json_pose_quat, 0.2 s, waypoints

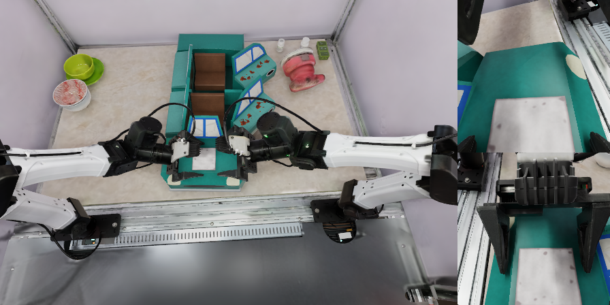R 134 -28 188, 11 87 -47, 99 -5 14, 94. L 158 41 127, 2 -87 -50, -98 8 -17, 94. Camera -150 -26 829, 42 -3 -91, -7 -100 0
{"right": {"position": [0.134, -0.028, 0.188], "rotation": [0.309, -0.598, -0.616, -0.411], "gripper": 0.094}, "left": {"position": [0.158, 0.041, 0.127], "rotation": [0.315, 0.557, -0.663, 0.390], "gripper": 0.094}}

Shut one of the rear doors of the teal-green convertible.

{"right": {"position": [0.141, -0.035, 0.176], "rotation": [0.287, -0.611, -0.618, -0.403], "gripper": 0.095}, "left": {"position": [0.156, 0.062, 0.157], "rotation": [0.313, 0.565, -0.666, 0.374]}}
